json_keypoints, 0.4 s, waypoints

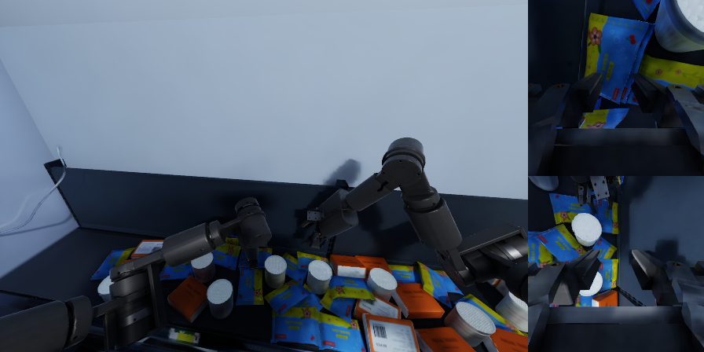R 543 -140 208, 42 32 -85, 91 -13 40, 45. L 590 39 45, 35 0 -94, -92 -16 -35, 42. Base. Camera 107 -1 629, 90 -1 -44, 0 -100 1
{"right": {"points": [492.6, -178.7, 310.1, 514.2, -135.9, 195.5, 572.6, -144.4, 221.5]}, "left": {"points": [547.6, 38.1, 157.8, 560.8, 33.7, 34.6, 618.4, 43.7, 56.2]}, "base": [0.0, 0.0, 0.000]}

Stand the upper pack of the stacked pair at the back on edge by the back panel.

{"right": {"points": [492.5, -178.6, 310.2, 513.7, -135.9, 195.4, 572.9, -144.4, 221.7]}, "left": {"points": [547.6, 39.1, 151.7, 559.9, 34.6, 28.2, 619.1, 45.0, 50.4]}}
